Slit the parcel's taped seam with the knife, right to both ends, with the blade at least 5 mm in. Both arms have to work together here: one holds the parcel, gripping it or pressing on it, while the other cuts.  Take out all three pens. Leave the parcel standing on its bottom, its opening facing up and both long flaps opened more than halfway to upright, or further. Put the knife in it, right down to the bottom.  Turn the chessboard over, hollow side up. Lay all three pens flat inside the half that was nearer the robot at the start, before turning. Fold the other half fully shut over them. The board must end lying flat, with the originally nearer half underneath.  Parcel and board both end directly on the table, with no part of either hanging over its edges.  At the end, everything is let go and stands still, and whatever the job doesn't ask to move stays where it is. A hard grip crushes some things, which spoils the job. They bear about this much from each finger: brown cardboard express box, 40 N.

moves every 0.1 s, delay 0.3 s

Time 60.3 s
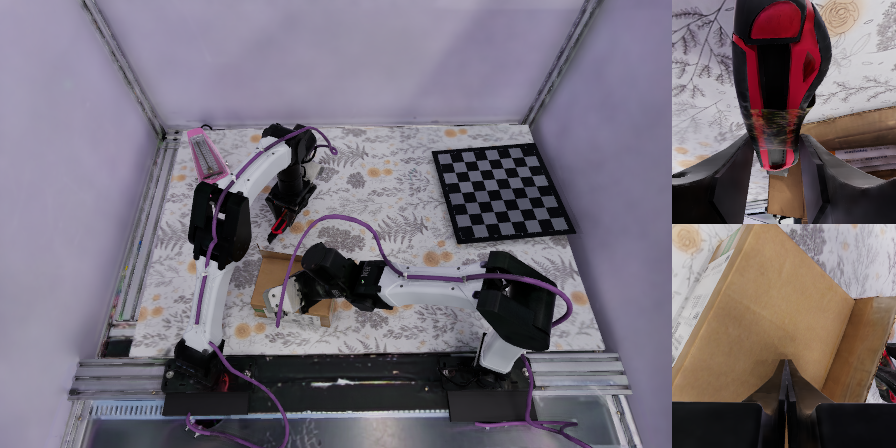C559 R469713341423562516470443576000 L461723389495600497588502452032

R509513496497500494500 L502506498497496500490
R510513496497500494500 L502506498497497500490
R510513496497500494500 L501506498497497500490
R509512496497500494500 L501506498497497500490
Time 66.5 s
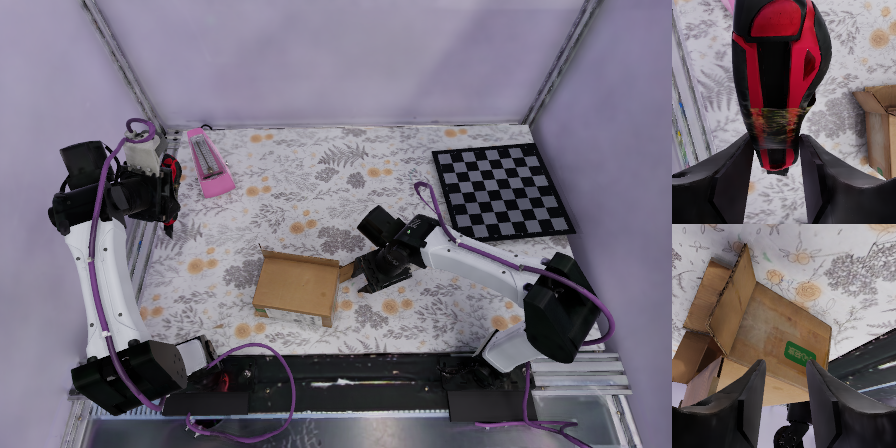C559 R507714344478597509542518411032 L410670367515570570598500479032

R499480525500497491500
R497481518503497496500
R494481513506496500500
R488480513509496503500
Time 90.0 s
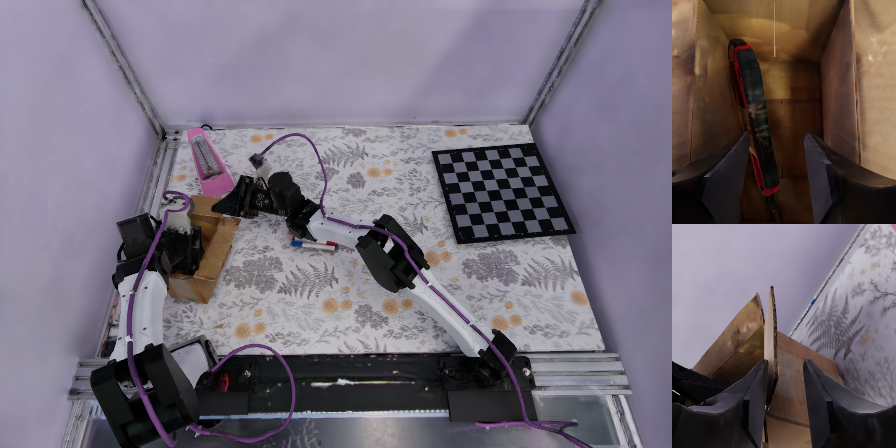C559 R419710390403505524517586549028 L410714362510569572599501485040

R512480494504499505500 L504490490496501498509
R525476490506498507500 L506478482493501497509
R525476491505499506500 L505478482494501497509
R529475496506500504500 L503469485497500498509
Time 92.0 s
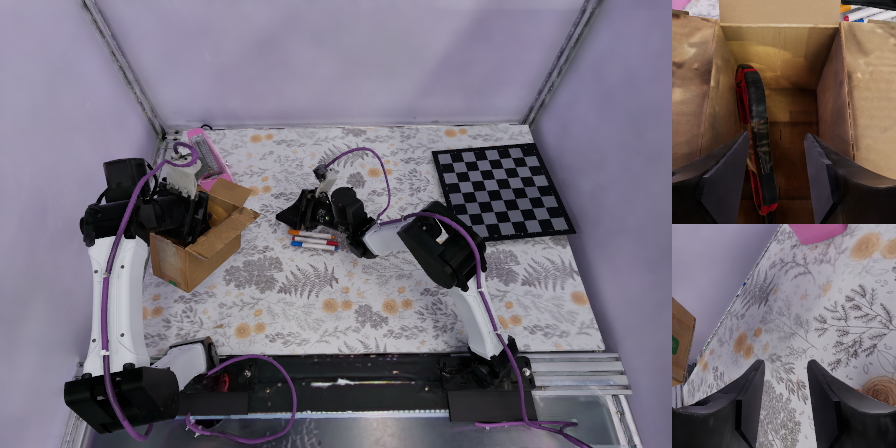C559 R460715389413516546543569558034 L425680361528575560590501457041

R534487516514514488500 L528508516503519505522
R538488517514515487500 L532512517503521505524
R540489518514516485500 L532513517503522504524
R537492515512515486500 L529510516504520504524
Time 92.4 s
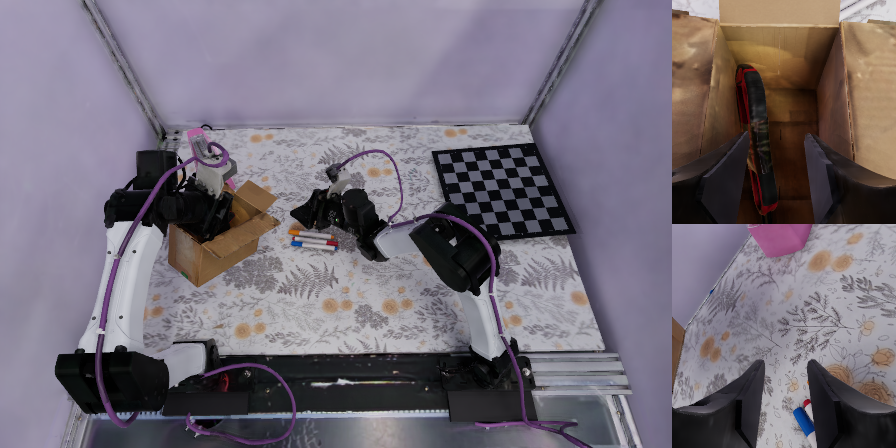C559 R469715392420518557556557560034 L435684364536578551581501441041

R539492516512515484500 L532512516504522503526
R541492516511515483500 L534513516504523503526
R538494514510514484500 L531510514504521502526
R541494514509515483500 L535514514503523501526
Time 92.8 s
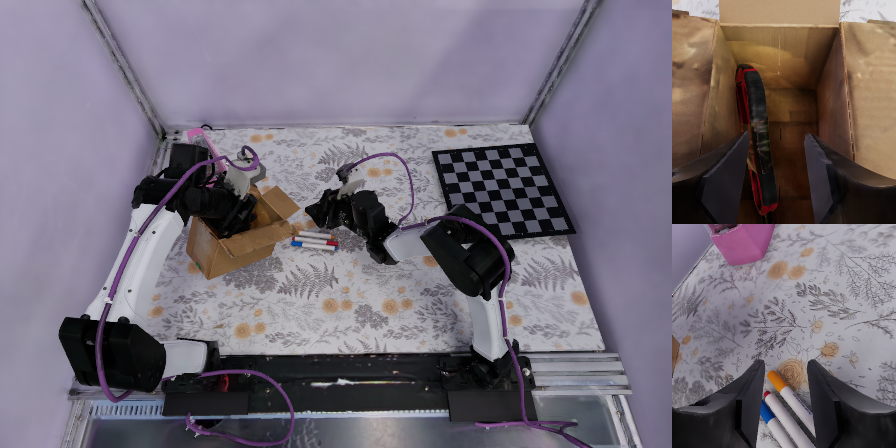C559 R478715395428520567568544559034 L444689367542580542568502427041

R543495514509515481500 L536515513503524501526
R539496512508513483500 L533512511503522500526
R542495513508514481500 L536516510502524499526
R544496513508514480500 L536518510502525499526
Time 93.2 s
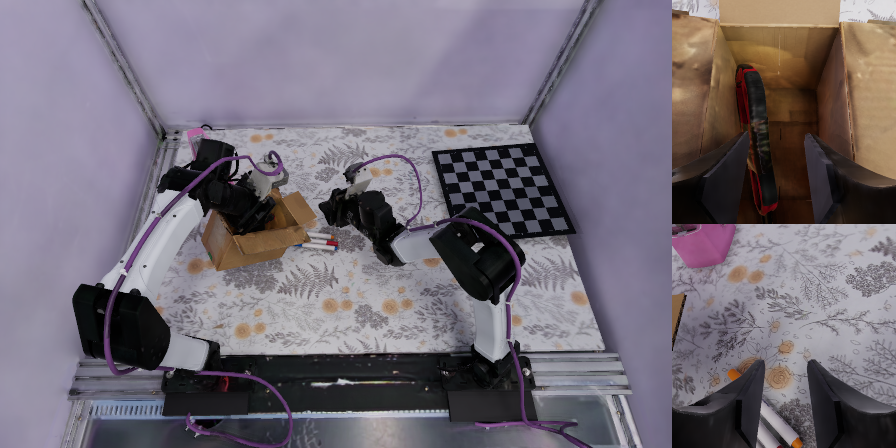C559 R487715398438523575578531555034 L452695371546583533554504416041

R539496511507513481500 L532514509502523499526
R542496511506513480500 L534519508502525499526
R545496511506514479500 L534521507502526499526
R540496509505512481500 L529520504501523499526
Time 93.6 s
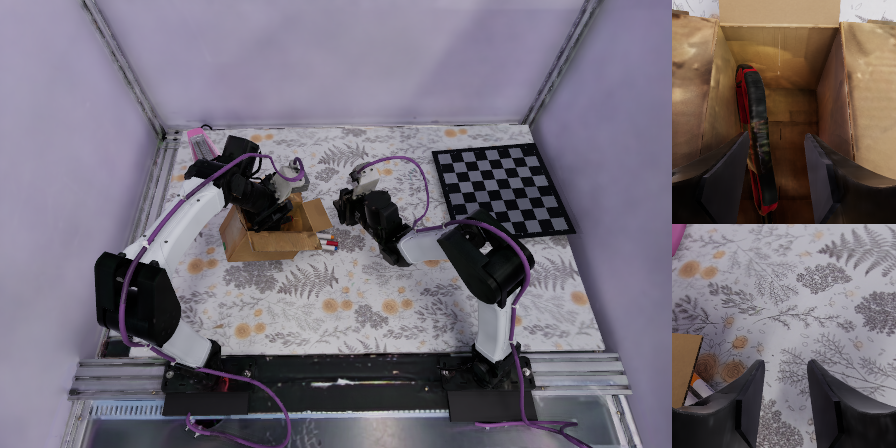C559 R497716401449526582586515548034 L461701375549584523537503407041

R543496509505513480500 L529531501499525500526
R545496509504513478500 L527543498496526501526
R540496507503512480500 L523546495495524502526
R543495508503513479500 L522558492491523504526
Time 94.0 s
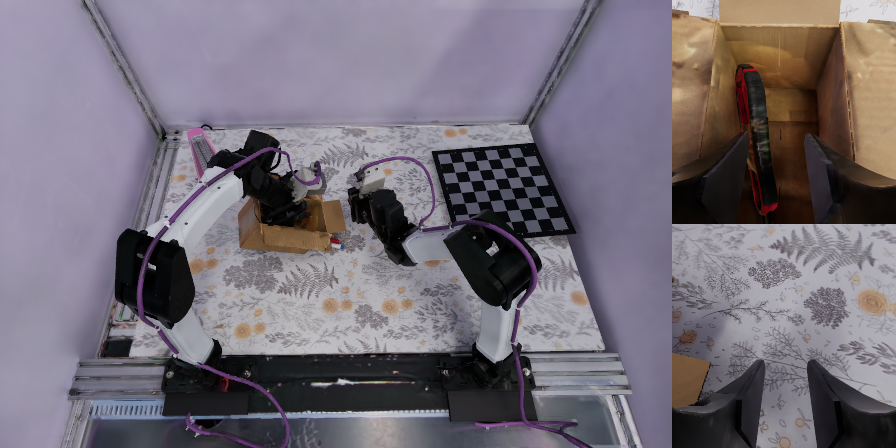C559 R506717404461529587591499541034 L469704380553583517520508402041

R545495508503513478500 L519568486488522506526
R539495506502511480500 L516561482487519506526
R540500504500511477500 L514549477488516504526
R542504503498511475500 L512529474490512502526
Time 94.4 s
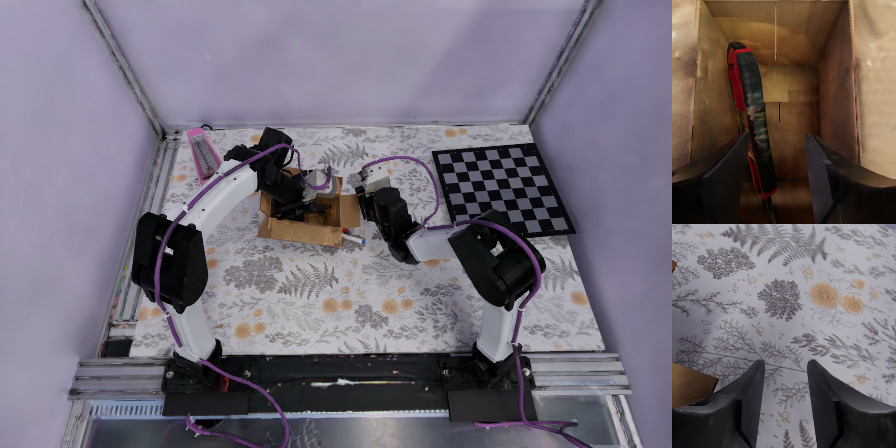C559 R516717407474531592593483532034 L475709386555583511503512401041

R547504505497512472500 L509512477494510499526
R551504506496513470500 L508507478494508499526
R555503508496514469500 L506507479494507499526
R555501510496515469500 L503507481494505499526
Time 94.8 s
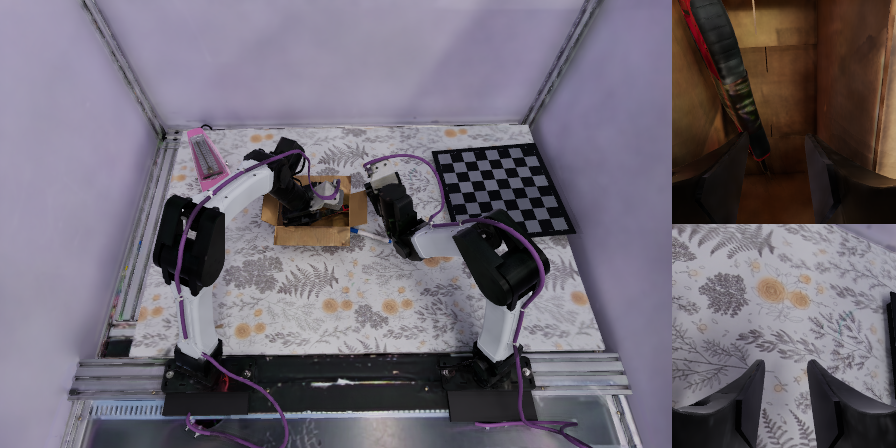C559 R526717410488532594592467523034 L477721386551586501494505400041

R553500511495515469500 L501507484494504499526
R552499512495514469500 L500506487495503499526
R539496509496511476500 L499505490496502500526
R536495508496511478500 L499504493497501500526
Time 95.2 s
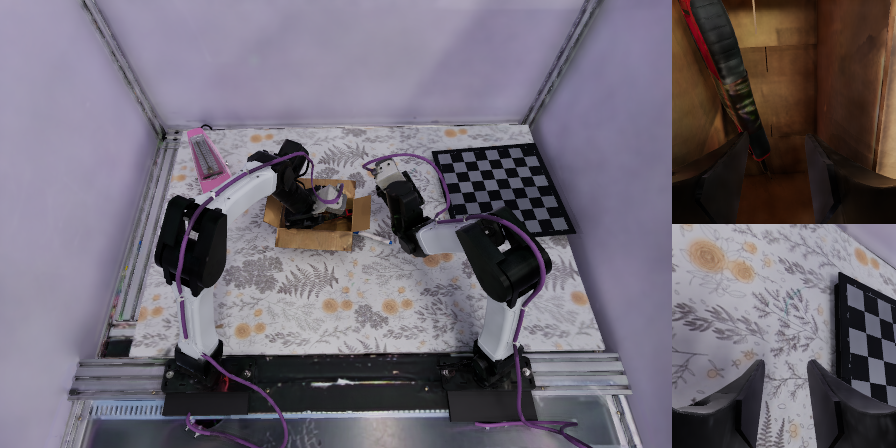C559 R541720412508535593581443515034 L479722383552585497489504401041

R532493507496510480500 L498503496498500501526
R531493508497510481500 L498502498499499501526
R526494506497509484500 L498502499499499501526
R523495505497508486500 L498502500499499502526
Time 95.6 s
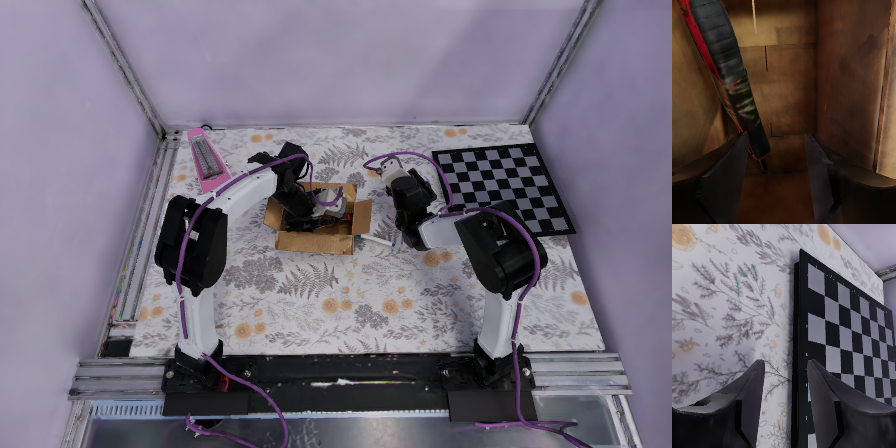C559 R550721414520535591571430511034 L479722381553585495487502401041

R519494506498508488500 L498502500500499502526
R518494506499507490500 L498502500500499502526
R519494505499507491500 L498502500500499501526
R518495505499507491500 L498502500500499501526
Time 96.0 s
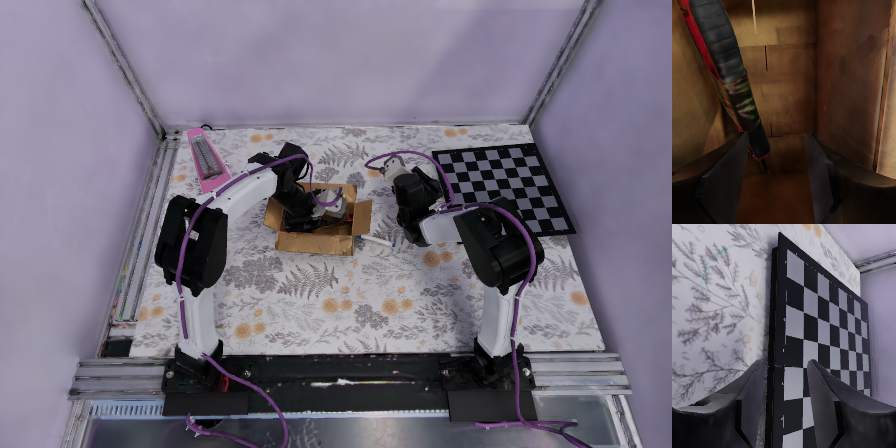C559 R556721416528535589562422510034 L479722381553584494487501401041

R516493505500507492500 L498501500500499501526
R515493506500507492500 L499501501500499501526
R512491506501506493500 L499501501500499501526
R510490505501506495500 L498501501500499501526
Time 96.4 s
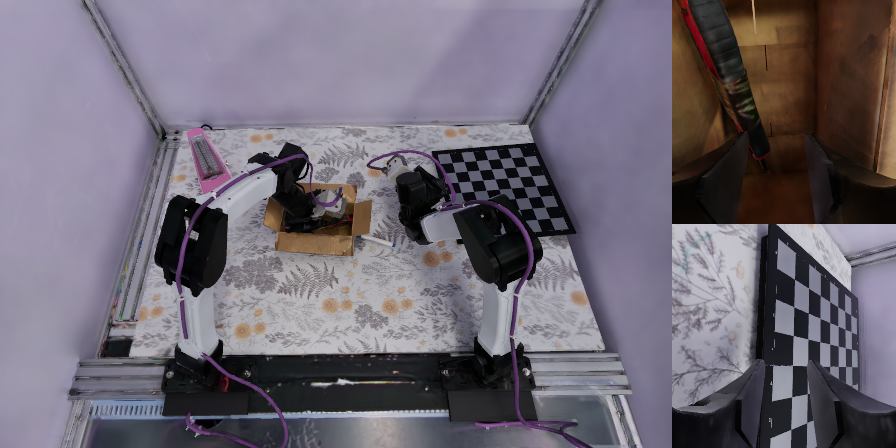C559 R560722417533535588557419510034 L479722381553584494487501401041

R508489505502505496500 L499501501500499501526
R507489504502505497500 L499501501500499501526
R507490504502505497500 L499501501500499501526
R506490504502505497500 L499501501500499501526
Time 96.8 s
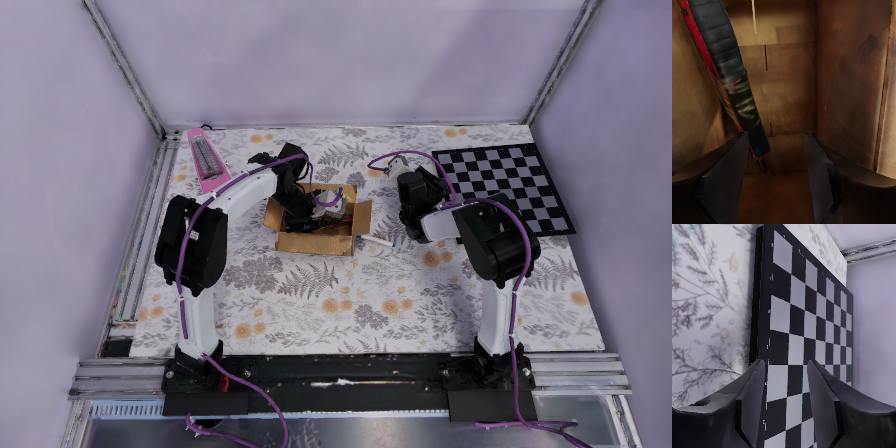C559 R562723417535535587555417511034 L479722381553584494487501401041

R505492503501504497500 L499501501500499501526
R504496501500503498500 L499501501500500501526
R503501498 L499501501500500501526
R502503498 L499501501500500501526
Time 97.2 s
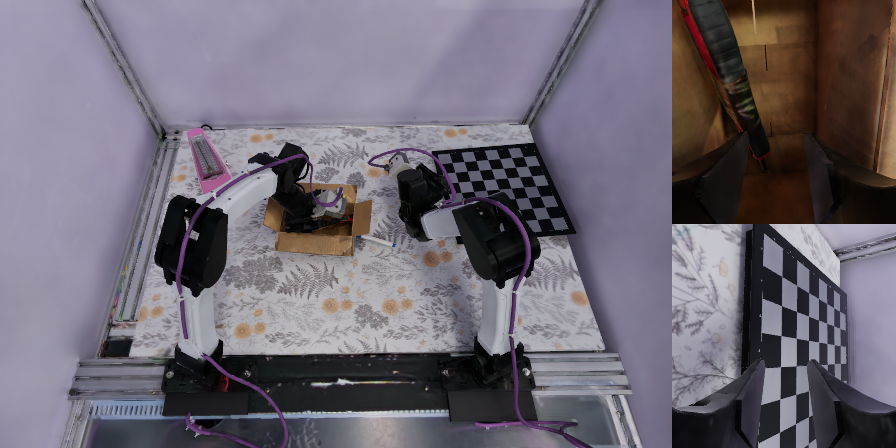C559 R562721419538532587554416508034 L479722381553585494487501401041

R501503498 L499500501500500501526
R500503499 L499500501500500501526
R499502499 L499500501500500501526
L499500501500500501526
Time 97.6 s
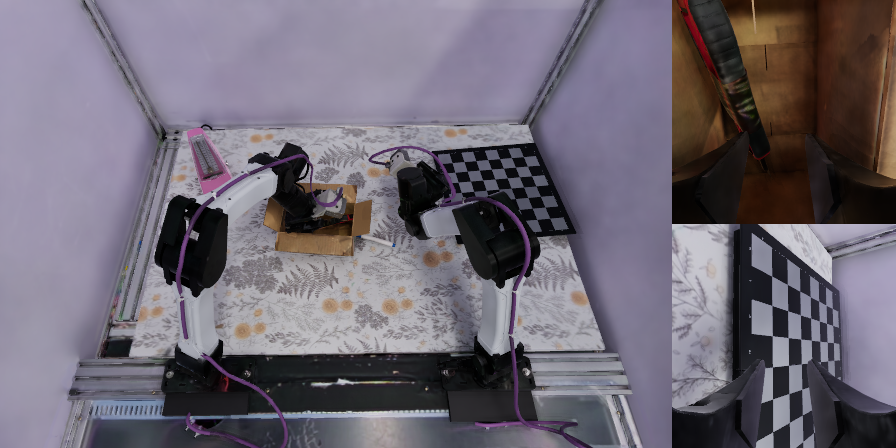C559 R563720419540531586553415506034 L479723381553585494487501401041

L499500501500500500526
L499500501500500500526
L499500501500500500526
L496491496496500503526
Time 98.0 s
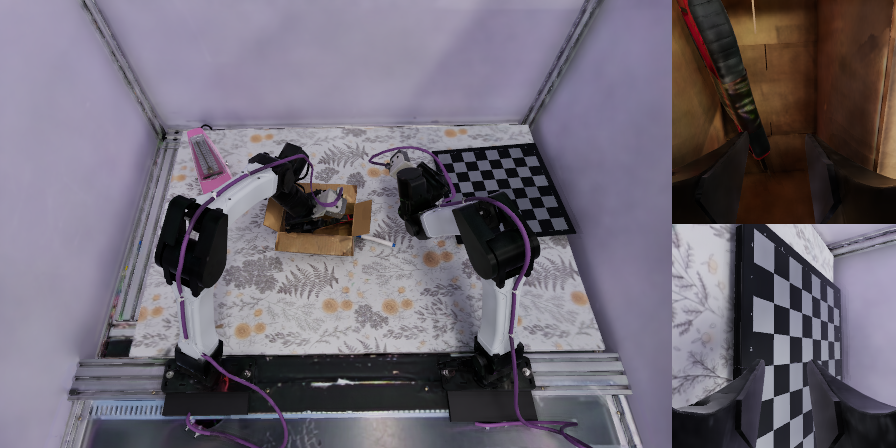C559 R563720418541532586553415507034 L479723381553585494487501401041

L492483491493500506526
L495472497495500506526
L500464505499500503526
L504467508502501500526
L506473508504502497526
